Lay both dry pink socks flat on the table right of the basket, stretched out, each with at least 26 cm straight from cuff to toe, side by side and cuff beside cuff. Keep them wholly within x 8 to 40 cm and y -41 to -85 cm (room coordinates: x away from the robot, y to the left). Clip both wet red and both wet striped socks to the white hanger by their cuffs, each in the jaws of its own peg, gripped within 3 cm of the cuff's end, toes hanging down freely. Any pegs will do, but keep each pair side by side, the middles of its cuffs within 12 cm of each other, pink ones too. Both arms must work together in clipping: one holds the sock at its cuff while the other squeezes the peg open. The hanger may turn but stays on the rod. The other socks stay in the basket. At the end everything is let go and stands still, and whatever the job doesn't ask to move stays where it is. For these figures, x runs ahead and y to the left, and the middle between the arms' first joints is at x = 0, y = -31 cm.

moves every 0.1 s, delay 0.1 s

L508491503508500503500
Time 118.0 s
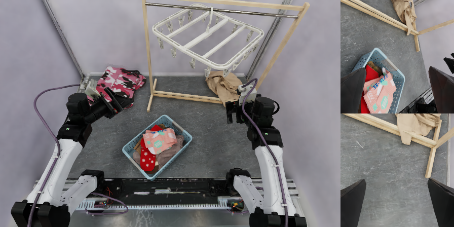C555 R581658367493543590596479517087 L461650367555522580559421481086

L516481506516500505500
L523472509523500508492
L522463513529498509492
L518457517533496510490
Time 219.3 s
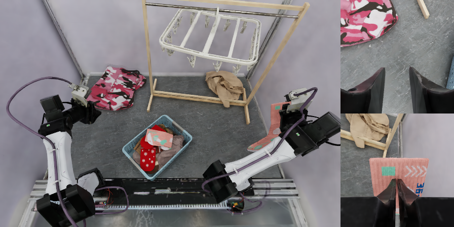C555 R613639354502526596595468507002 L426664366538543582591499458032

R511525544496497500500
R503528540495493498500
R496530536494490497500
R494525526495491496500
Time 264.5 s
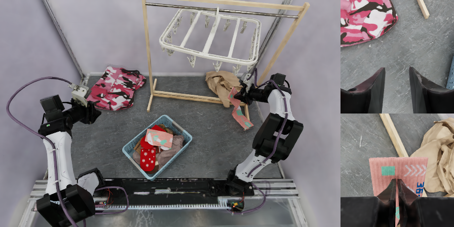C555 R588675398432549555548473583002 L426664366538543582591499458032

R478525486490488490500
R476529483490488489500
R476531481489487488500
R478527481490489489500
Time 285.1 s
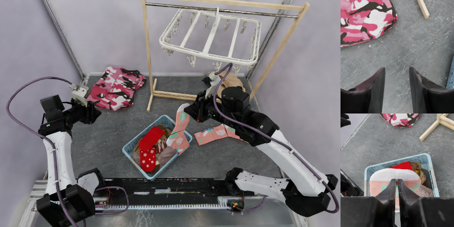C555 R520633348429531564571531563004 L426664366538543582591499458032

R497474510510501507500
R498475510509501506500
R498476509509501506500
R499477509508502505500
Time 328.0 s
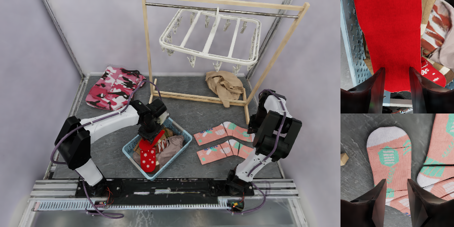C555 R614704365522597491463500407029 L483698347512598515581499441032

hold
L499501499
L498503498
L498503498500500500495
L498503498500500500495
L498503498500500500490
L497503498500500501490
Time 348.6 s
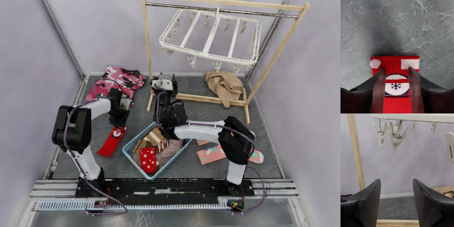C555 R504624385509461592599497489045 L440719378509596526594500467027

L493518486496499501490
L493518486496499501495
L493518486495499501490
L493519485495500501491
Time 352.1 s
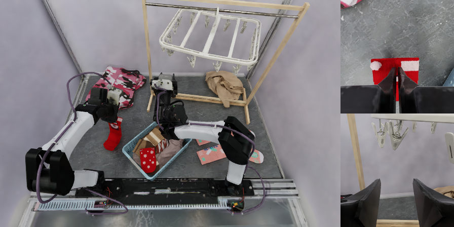C555 R504624385509461592599497489045 L440686373520575563595502468001

L507469500516507492500
L507469501515509491500
L505474500513508492500
L506465501516510492500
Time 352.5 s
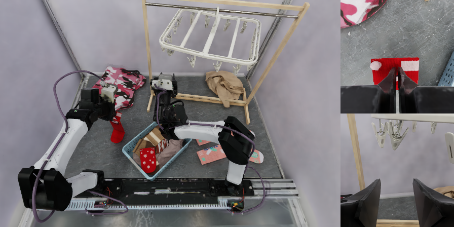C555 R504624385509461592599497489045 L441677373528564572594498466001

L509459502518513493500
L508463503517512494500
R501497506 L508455504519513494500
R502493511 L509447505522514494500
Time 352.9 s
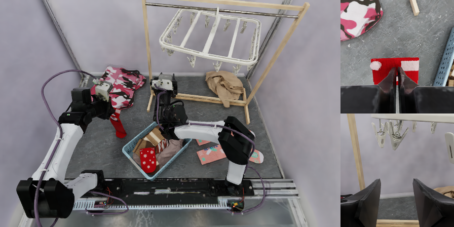C555 R504624385509461592599497489045 L442669373537554576591494459001

R501492512 L508451505520512495500
R502488514 L509448504522513495500
R501483514502499502500 L510451502521513495500
R500481513503498502500 L508453502520512495500
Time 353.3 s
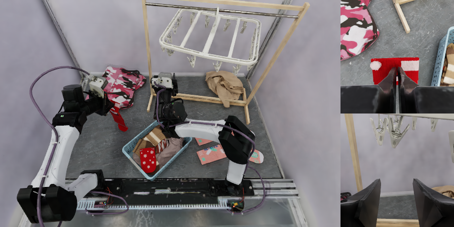C555 R504625388509463592599494488045 L444659374546541579588494453001

R500482510503498503500 L507461502517510497500
R499484508503498502500 L507464501516509497500
R499484507502498503500 L506468500514508497500
R500483507502498503500 L504469500513507497500
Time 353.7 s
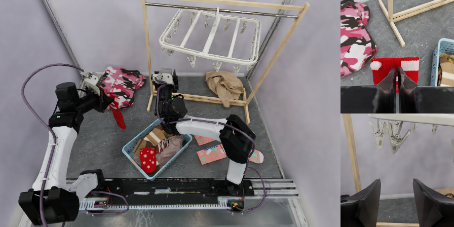C555 R505624392508462592599494489045 L445650375553529579584495446001

R501484507502498503500 L504470499513506498500
R501485506503499503500 L504472499512506498500
R501484505503499503500 L504474499511505498500
R501482504503499504500 L503476499510505498500
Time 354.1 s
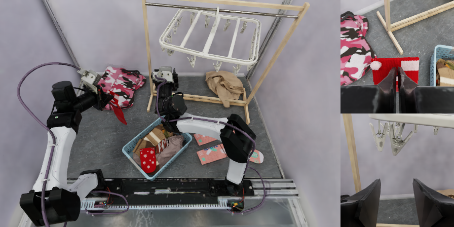C555 R505623393508463592599494489045 L446646375557523579582496442001

R501483504503499503500 L503476499510504499500
R501485504502499503500 L502477499510504499500
R501487503502499503500 L502481499508503500500
R501487503502499503500 L501484498507503500500
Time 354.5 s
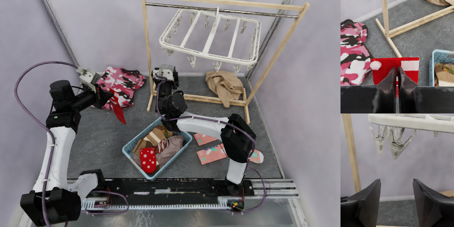C555 R505622394508463593599494489045 L446643375559519579580497441001

R502486502503499503500 L501486498506502500500
R502486502503499504500 L501488498506502500500
R502487501503499503500 L500489498506502500500
R501491500502500503500 L500489498506502501500
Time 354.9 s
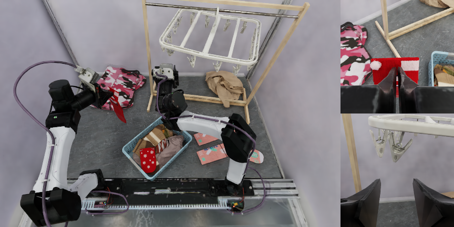C555 R505620395508461592599496490045 L446642375559518579580497440001

R500496499 L500491498505502501500
R501498499 L501495499503501501500
L501498500
hold
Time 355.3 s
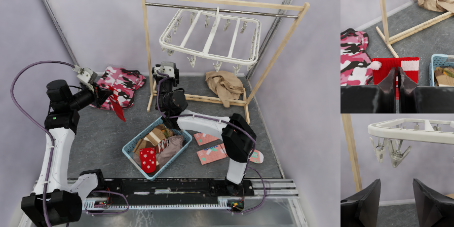C555 R505619395508461592599497490045 L446639374560514578579500439001

hold
hold
hold
hold
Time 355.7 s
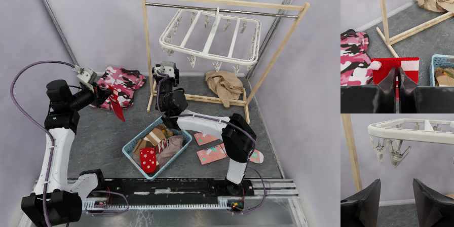C555 R505619395508461592599497490045 L446639374560514578579500439001

hold
hold
R500502500
R500502501
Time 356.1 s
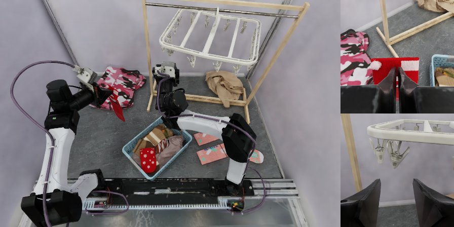C555 R505618395508460591599498490045 L446639374560514578579500439001

R500502501 L508497511501505498500
R500503501 L518493522503511496500
R500502500 L523490528504514494500
R500502500 L529487533505517493500
R500502501 L531484531506518492500
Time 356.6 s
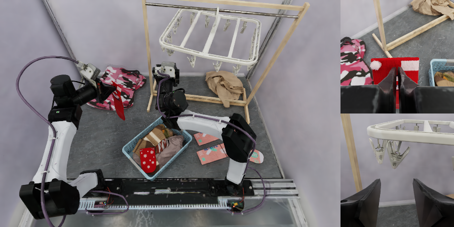C555 R505618395508460591599498490045 L451640382568512572573498432001

R500502501 L531477526508518492500
R500502501 L532471526510519491500
R499502500 L532473526509519491500
R499502500 L531477525508518491500
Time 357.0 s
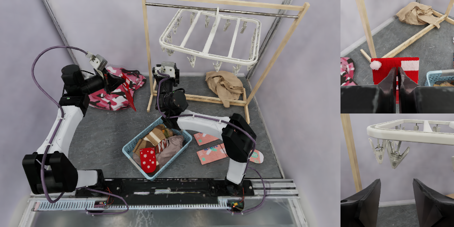C555 R505618395509460591599498490045 L459636391578504562563497422001

R499502500 L533479524507519491500
L535479522507520491500
L532479519506519492500
L537482515505520492500
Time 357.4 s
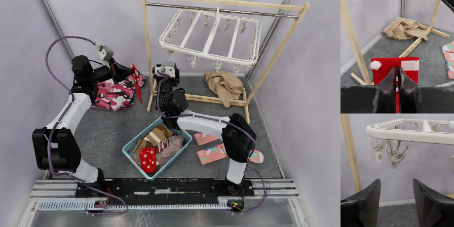C555 R505618395509460591599498489045 L468632400588495548548498412001

L540485510504520492500
L538487506503519493500
L541492501502519494500
L542494497501519494500
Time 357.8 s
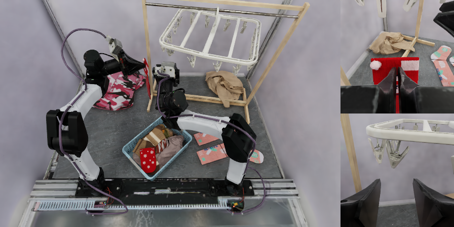C555 R505618395509460591599498489045 L481629405595486528529499404001

L541494495501517495500
L542496494500517495500
L538499495498516495500
L533499496498514496500
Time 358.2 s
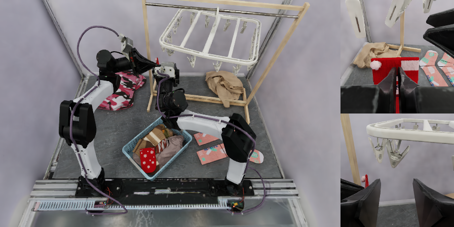C555 R505619395509461591599498489045 L495628404598481511512502401001

L528501496497512496500
L522500499496509497500
L517498502497507498500
L513497504497505498500
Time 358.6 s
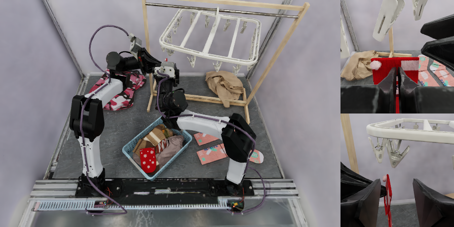C555 R505619395509461591599497489045 L502628404598478501501503400001

L510500505496504499500
L510503505494504499500
L510504506494504500500
L511504506494504500500
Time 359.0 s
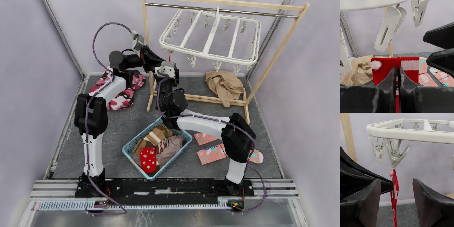C555 R505619395509461591599497489045 L505627405597477497498504400001

L510504506494503500500
L507504504494502500500
L505505502494502500500
L503505502494501500500
